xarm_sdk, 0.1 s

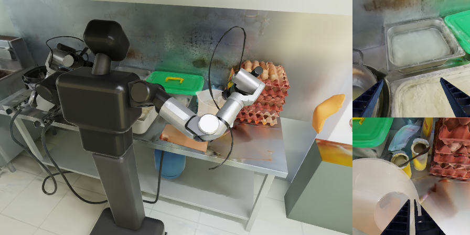R 292 -558 258, 69 21 -70, 20 -98 -9, 9. L 447 319 276, 81 -21 -54, -27 -96 -3, 103. Camera -718 -509 886, 77 19 -61, 24 -97 0
right.set_servo_cartesian([291.9, -558.1, 257.8, -172.5, -45.5, 6.2])
right.set_gripper_position(75)
left.set_servo_cartesian([446.8, 319.3, 276.0, -176.7, -57.2, -18.2])
left.set_gripper_position(850)

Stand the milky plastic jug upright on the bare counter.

right.set_servo_cartesian([287.2, -589.4, 258.6, -172.5, -45.5, 0.7])
right.set_gripper_position(0)
